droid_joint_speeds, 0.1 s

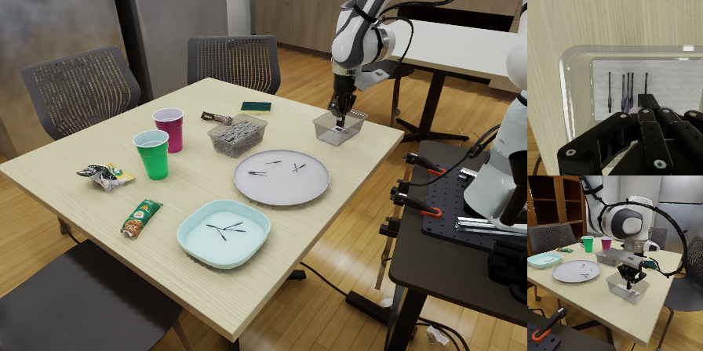R joints -35 28 1 -131 -1 157 -17, 435 -284 42, -1 2 -100, 31 95 2, 3. Camera 215 790 583, 35 -74 -58, -91 -42 -1

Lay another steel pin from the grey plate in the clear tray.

[0.00, 0.05, 0.00, 0.02, 0.00, 0.03, -0.01, 1.00]
